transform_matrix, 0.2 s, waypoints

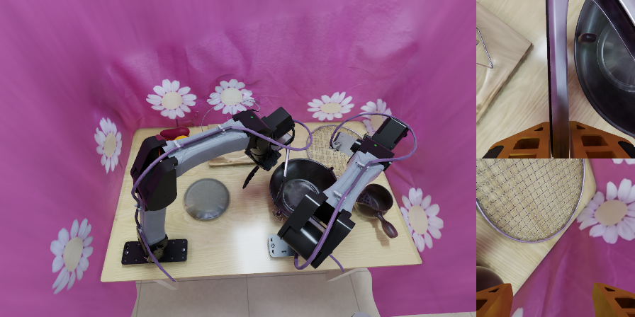R 224 -434 198, 54 -37 -75, 61 -44 66, 52. L 231 -129 168, 24 -24 -94, -76 -65 -3, 8. Camera -199 -13 848, 54 -4 -84, -5 -100 1
right matrix: 0.575 0.611 0.543 0.224 0.818 -0.438 -0.373 -0.434 0.010 0.659 -0.752 0.198; gripper: 0.052
left matrix: 0.601 -0.762 0.241 0.231 -0.725 -0.647 -0.237 -0.129 0.337 -0.032 -0.941 0.168; gripper: 0.008

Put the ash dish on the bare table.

right matrix: 0.603 0.599 0.527 0.226 0.798 -0.471 -0.377 -0.472 0.022 0.647 -0.762 0.199
left matrix: 0.618 -0.730 0.292 0.232 -0.687 -0.682 -0.252 -0.177 0.384 -0.045 -0.922 0.163; gripper: 0.000
